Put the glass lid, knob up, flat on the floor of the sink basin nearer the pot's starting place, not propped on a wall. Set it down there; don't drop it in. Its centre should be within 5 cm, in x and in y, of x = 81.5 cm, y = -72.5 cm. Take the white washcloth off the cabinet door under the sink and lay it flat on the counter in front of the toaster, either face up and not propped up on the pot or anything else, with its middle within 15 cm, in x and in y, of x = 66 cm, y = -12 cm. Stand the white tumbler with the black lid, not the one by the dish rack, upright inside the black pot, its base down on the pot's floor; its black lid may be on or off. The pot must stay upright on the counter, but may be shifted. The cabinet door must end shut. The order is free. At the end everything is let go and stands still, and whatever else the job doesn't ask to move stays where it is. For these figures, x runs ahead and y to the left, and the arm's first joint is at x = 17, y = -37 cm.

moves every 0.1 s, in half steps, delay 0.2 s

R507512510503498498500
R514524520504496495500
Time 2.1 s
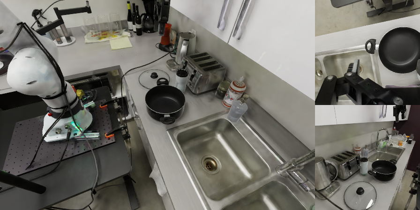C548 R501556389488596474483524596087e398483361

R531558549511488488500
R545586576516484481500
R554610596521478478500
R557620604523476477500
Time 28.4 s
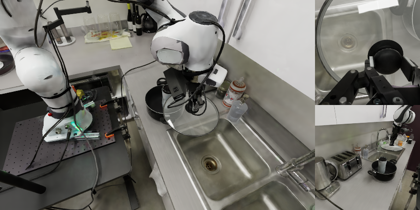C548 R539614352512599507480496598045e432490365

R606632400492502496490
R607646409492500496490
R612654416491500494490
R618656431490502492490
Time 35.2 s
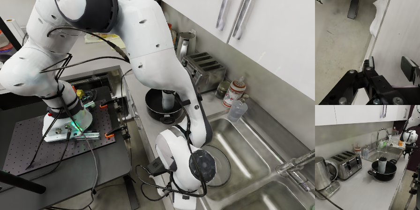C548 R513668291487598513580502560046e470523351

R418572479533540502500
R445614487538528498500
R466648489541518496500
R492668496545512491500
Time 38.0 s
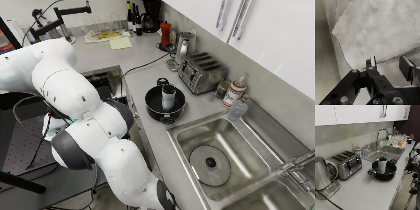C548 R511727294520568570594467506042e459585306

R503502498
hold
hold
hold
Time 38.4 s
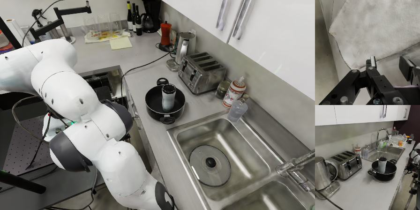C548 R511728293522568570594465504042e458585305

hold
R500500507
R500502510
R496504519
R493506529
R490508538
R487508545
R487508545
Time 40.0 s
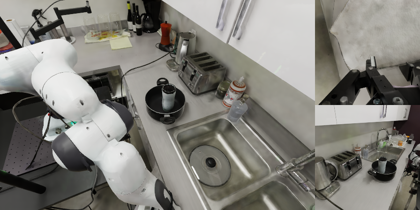C548 R509733298523569568594466504042e458587306

R484532547503496498500
R487524541503494498500
R491516526
R500500500500500500500
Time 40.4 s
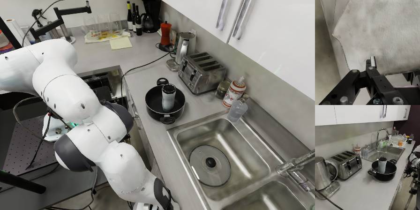C548 R508738302522569569594466503042e458589307

hold
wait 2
R500500500500500500460
R500500500500500500460
R500500500500500500461
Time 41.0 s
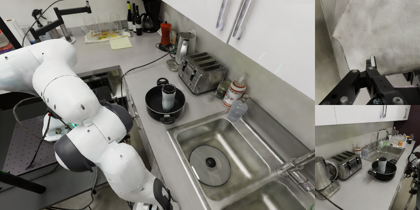C548 R508738302523569569594466503040e457590307

R501498504502500499469
R507496507502502499472
R507496507502502499472
R507496507502502499472
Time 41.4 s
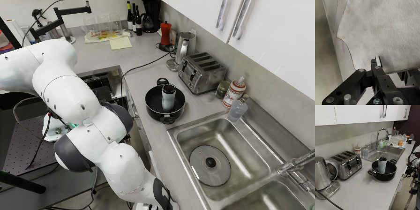C548 R507738301522570568594467504027e457590307

R508496509
R508496509
R508496509
R508496509
R503496508
R500496507
R487498506
R478496508505502497474
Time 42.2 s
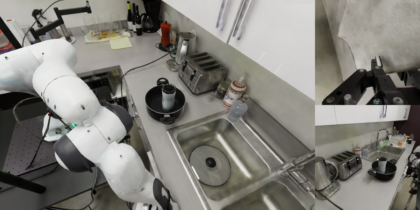C548 R506739301521570568594467504026e457590307

R470498509505502497475
R462498509505500494476
R461500510507498493477
R459500511506498491478
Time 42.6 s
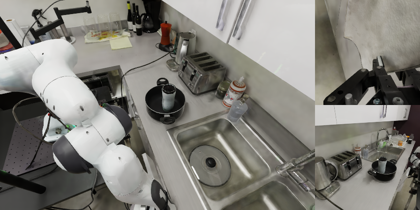C548 R503740300521570568595468504022e456590306

R460500513506496488480
R461498514508496487481
R465496512508496487482
R466492511510496486483
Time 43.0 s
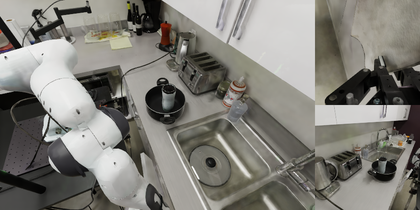C548 R497742300522569569594466504017e454591304

R472484502508496490484e480490478
R478474493505496494485
R485456486502494499486
R488438479498492504486
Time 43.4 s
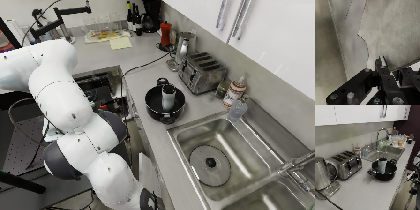C548 R491744300523568570593463505014e452592302

R487414475494490509487
R481396472491488516490
R476390473489488520490
R469392476489488522490e542370508
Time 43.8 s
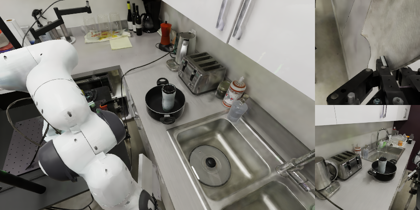C548 R491739296521569569593463509012e452588301

R461406483489490522490e534384511
R458418488489490520490
R457438493494492516490
R459452497495494513490
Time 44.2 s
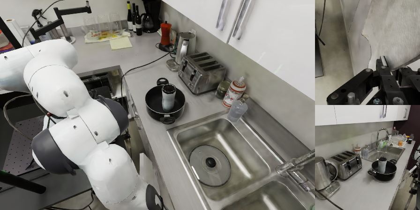C548 R492727291513574566594470514012e456576301

R464466501495496511490
R467474501497498509490
R470478502498498508490
R471480500498498508490
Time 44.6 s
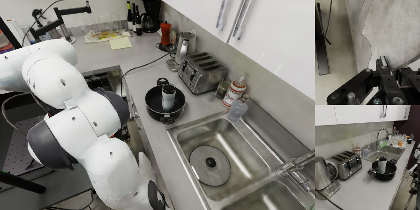C548 R490723290510575565595473517012e458570302

R474480501497498507490
R474480501497496507490
R478480503499498506490
R485484503
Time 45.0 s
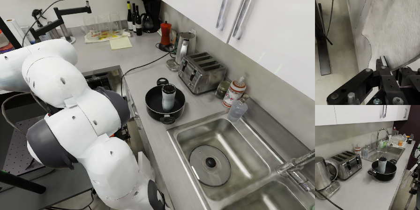C548 R489722290509576565595474517012e458569302

R491492504
R494498502
R498502501
R500506500
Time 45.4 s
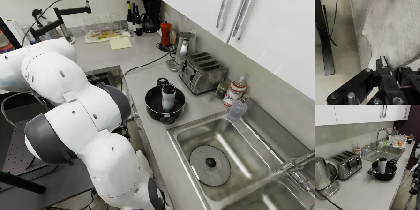C548 R487720290507576564596477518012e459566303

R502506499
R503506498
R503504498
R503504498
R503504498
R503504498
R503504498
R503504498
R502504499
R502504499
R502506499
R500504500
hold
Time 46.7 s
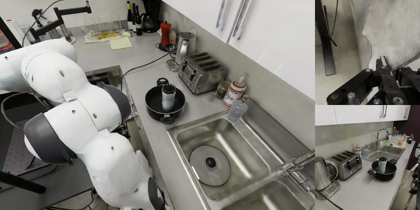C548 R486720290507576564596477518012e459565303

hold
hold
hold
hold
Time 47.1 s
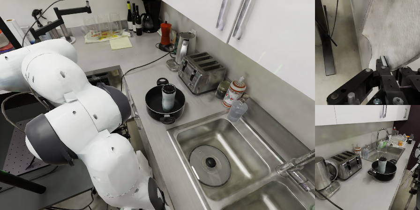C548 R486720290507576564596477518012e459566303

R505484497498498501490
R509470492494498502490
R519430482486494505490
R527392476480490509490
R530352477474488511490
R530328484470486513490
R523312499469484514490
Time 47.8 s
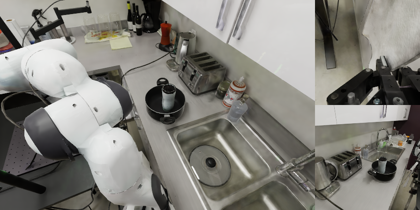C548 R490714286504580560595479522012e461560305

R514306513467484515490
R505300528466484514490
R497298541464484515490
R492296552463482513490
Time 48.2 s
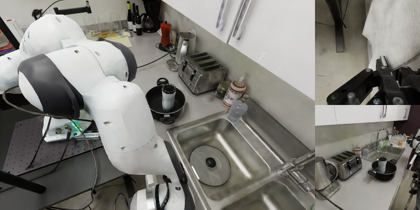C548 R498690281494589545594489533012e465539317

R489298558465480512490
R491308572466472507490
R491322579466466504490
R490342594467454498490
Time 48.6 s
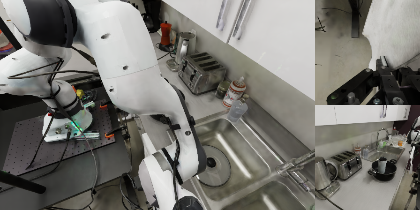C548 R502663284483595525590504544012e462517335

R490360606469444494490
R490376619473436492490
R489388624473430489490
R486400631472428490490
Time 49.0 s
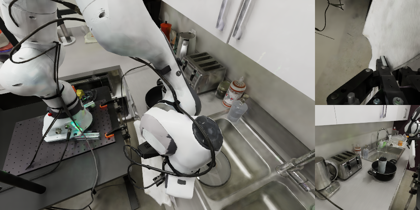C548 R506639293478598500575517564012e449500351

R483410638472428490490
R477424647469430490490
R472436653467432491490
R466448659463434492490
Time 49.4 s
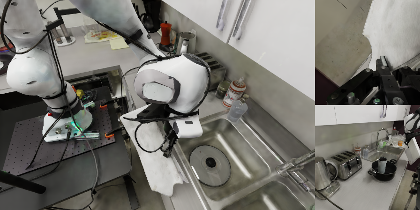C548 R509624309485595472547532582012e431489356

R461456663457436493490
R461458658451438495490
R462458653449440496490
R464462649446440496490
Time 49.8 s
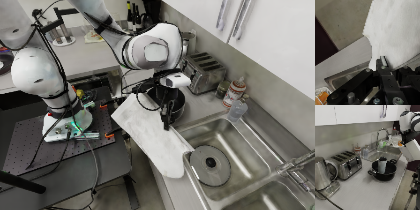C548 R509616332504586449520550585012e417484357

R465464643448442495490
R464472646450446491490
R464478649450450488490
R463490654454456483490
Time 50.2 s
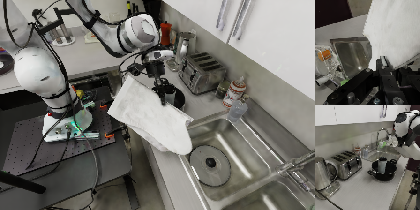C548 R507610357526569432498571571012e412484362

R465504660458460481490
R468512665460464477490
R473518672461466476490
R475520675463468474490
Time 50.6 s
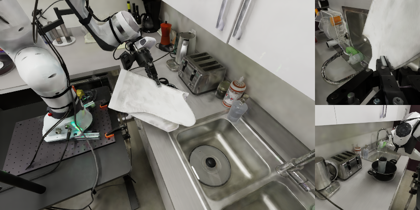C548 R502607382550550429491584553012e414485372

R476524677463468474490
R476524677462470473490
R477524678464470472490
R478530676465472473490
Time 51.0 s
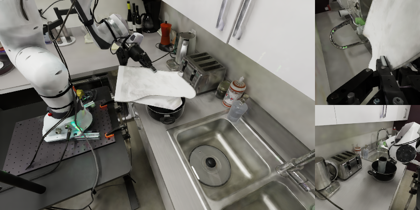C548 R498608410569530434496592538012e420491389

R477536674469472476490
R475548668474476479490
R473554662480476482490
R471566656486480487490
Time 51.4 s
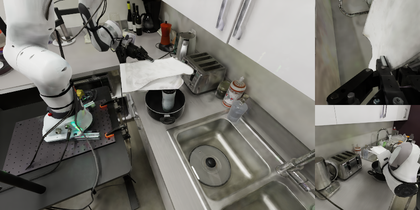C548 R494611438583512446503597526012e424504409

R471574651492480491490
R470578650495482496490
R468580648496482498490
R472584639496484501490
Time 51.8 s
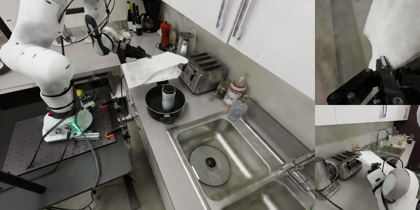C548 R490621463591506458505597525012e424519423

R474588632492486503490
R481600613492490510490
R488610598491494516490
R496620576491502523490
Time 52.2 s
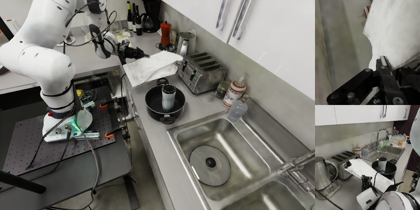C548 R486633484595507468503596529012e422534432

R502626559492506527490
R503620544492508527490
R503612532491508526490
R500592517490508521490
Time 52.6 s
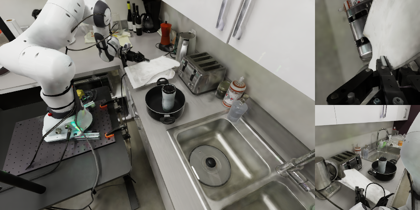C548 R486649495594516470494595530012e422548437

R496576508490508517490
R491558501490506514490
R488546501491506511490
R487534499491504511490
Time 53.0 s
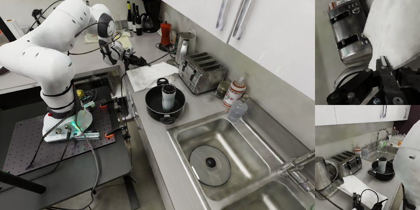C548 R488662499593521469488595530012e423559438

R484528499492504510490
R483524497492504510490
R483520497492504510490
R482520495492504510490
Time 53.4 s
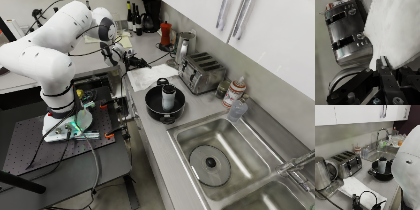C548 R488665499592522468488595529012e423562438

R482520495492504510490
R482520495492504510490
R482518495493502507490
R485514496495502506490
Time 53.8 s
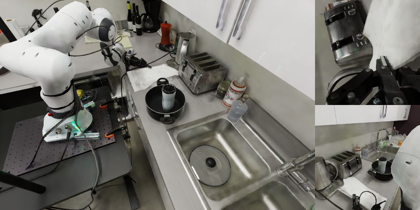C548 R488665499592522467487595528012e423563438

R489512498
R493508497
R496508498
R498506497
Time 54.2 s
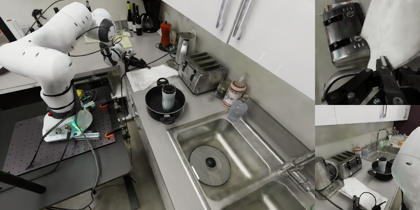C548 R487666499591524466485595526012e422564438

R498506497
R498506497503500501540
R498506497503500501540
R499504498502500499540
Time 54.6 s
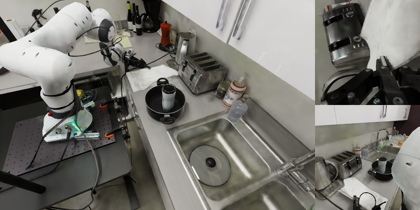C548 R486667499591524466484595525013e422564438

R506492501502498496540
R509484506503498493533
R509480506501498494524
R509482506501498494514
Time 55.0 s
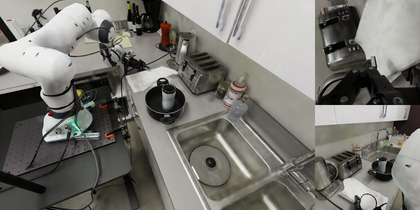C548 R485670498590526465482595526046e422565438

R508486504499498496505
R504492502
R503492501
R503494501
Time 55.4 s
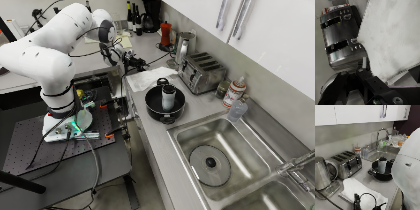C548 R486668498590526465483595527064e422565438

R502494499
R501496497
R498496497
R498498497
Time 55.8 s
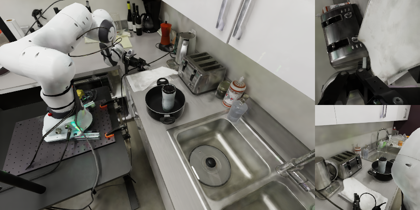C548 R486668499591525465484595526064e422565438

R498498497
R497498502499498503500
R496498508500498507500
R488500521501498516500
R479502534503496525500
R471506546503496537500
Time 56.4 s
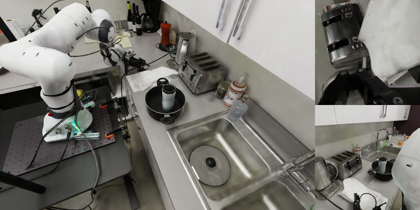C548 R486667499591524466484595526064e421564439

R468508549501498543500
R468510549501500548500
R468510549502500549500
R467492544502500542500
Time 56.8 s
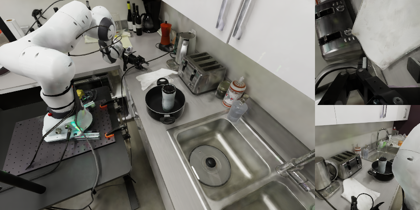C548 R482667506589535469473593526064e422561438

R466472538501500536500
R463442531501502526500
R458418524502502520500
R460414516501502516500
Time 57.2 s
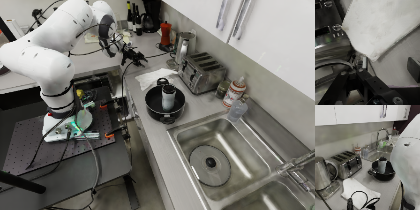C548 R479664511583547470459588526064e424557437

R462414509499502513500
R470432502498502511500
R476448500500502510500
R481466501500500510500
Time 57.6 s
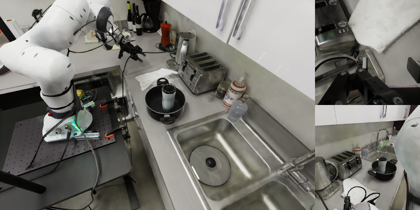C548 R475653514581551470456586526064e423550437

R484478501500500510500
R485484503500502510500
R485486503502502511500
R486486505502502511500
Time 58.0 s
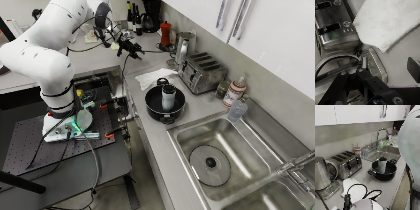C548 R474650514581550470456586526064e423546436

R487486506501502509500
R490488507500500507500
R493494505
R497500502
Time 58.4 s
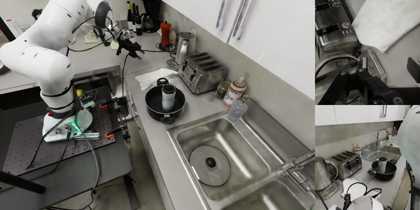C548 R473648514579553470454585526064e424545435

R498504501
R499504503
R499504503
R499504503
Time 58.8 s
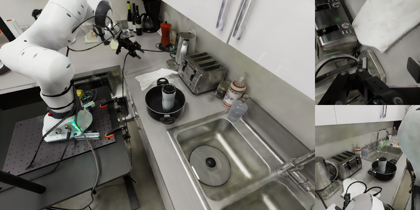C548 R472648514579554470452584526064e424544435

R499504503
hold
hold
hold
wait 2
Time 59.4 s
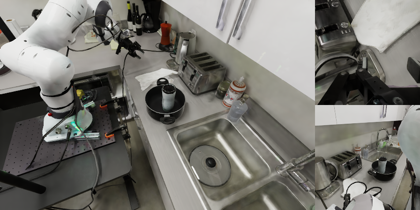C548 R472648514578554470452584526064e424544435

hold
hold
hold
hold
